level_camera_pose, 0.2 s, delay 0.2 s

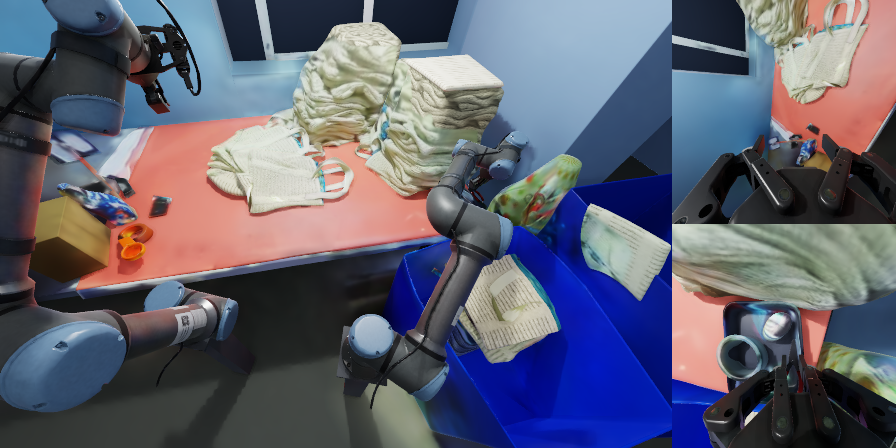R 653 875 921, -9 98 19, 89 0 45, 21. L -418 285 646, -30 64 70, 26 76 -59, 87. Camera 980, 0 78 63, 100 0 0
R663719480491598519589500545021 L396571412470564570526576441087

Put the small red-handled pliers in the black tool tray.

R663721480491598516590500545000 L396571412470564570526576441088
